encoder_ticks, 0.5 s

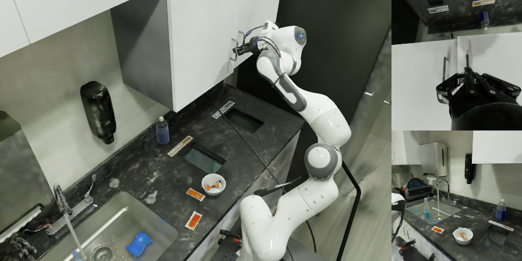R joints 48 -52 -68 -88 -33 127 -20, 436 -532 609, 82 -18 -54, 22 98 1, 9. Camera -178 678 1419, 41 -59 -70, -82 -57 0
2597,1457,1278,1044,1677,3489,1824,9

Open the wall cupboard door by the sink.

2221,1424,1488,757,1626,3554,2009,0
